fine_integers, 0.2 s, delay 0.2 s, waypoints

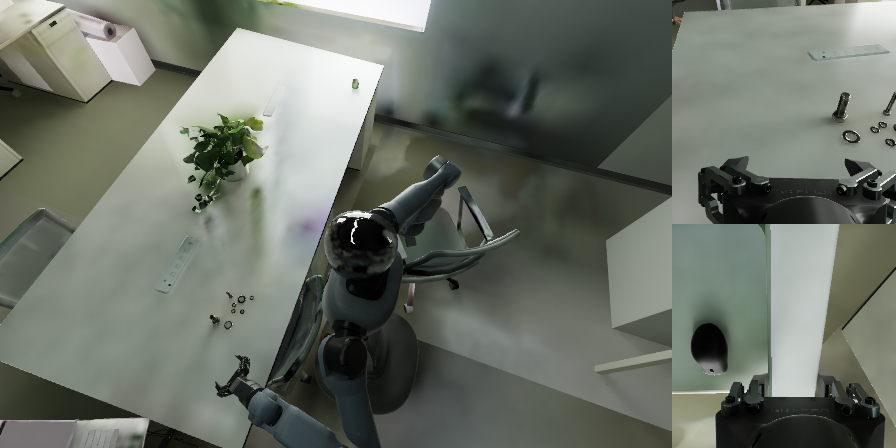R -67 -576 -116, 26 -35 -90, 85 53 4, 51. L 411 322 133, 75 -24 -61, -29 -96 3, 103. Camera -28 362 1448, 15 -49 -86, -96 -29 0
-6681,-57620,-11628,13334,23705,-2495,5053,41145,32169,13271,26653,-3710,13049,10320

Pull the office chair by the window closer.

-13945,-54762,-11746,12704,24300,-2767,4818,41145,32169,13271,26653,-3710,13049,10320
